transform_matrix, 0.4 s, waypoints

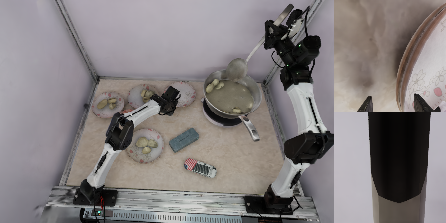R 577 -320 532, 87 41 28, 44 -89 -6, 9. L 508 53 39, 51 -21 -83, 77 -33 55, 44. Camera -127 42 965, 54 4 -84, 5 -100 -1
right matrix: -0.224 0.444 0.868 0.577 -0.179 -0.894 0.411 -0.320 0.958 -0.064 0.280 0.532; gripper: 0.009
left matrix: 0.391 0.765 0.511 0.508 0.920 -0.332 -0.207 0.053 0.011 0.551 -0.834 0.039; gripper: 0.044

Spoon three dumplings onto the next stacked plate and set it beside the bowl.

right matrix: -0.223 0.444 0.868 0.577 -0.179 -0.894 0.411 -0.320 0.958 -0.064 0.278 0.532; gripper: 0.000
left matrix: 0.399 0.752 0.524 0.515 0.917 -0.328 -0.227 0.053 0.001 0.572 -0.821 0.045
